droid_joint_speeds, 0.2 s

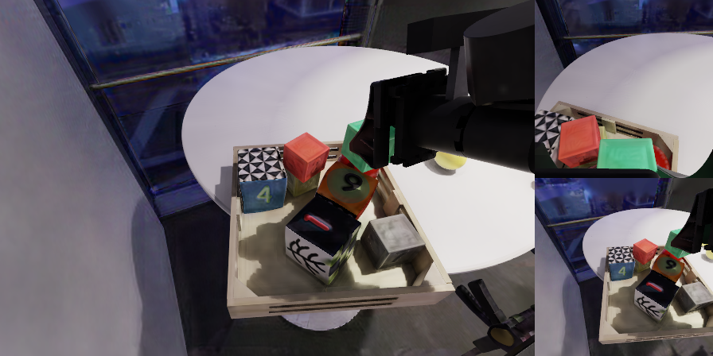R joints 37 115 91 -5 33 19, 491 272 137, 91 0 -41, -1 -100 -3, 51. Camera 279 527 380, 63 -26 -73, -40 -92 -2

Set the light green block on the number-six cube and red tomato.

[0.01, 0.04, -0.01, 0.04, 0.01, -0.01, 0.46]
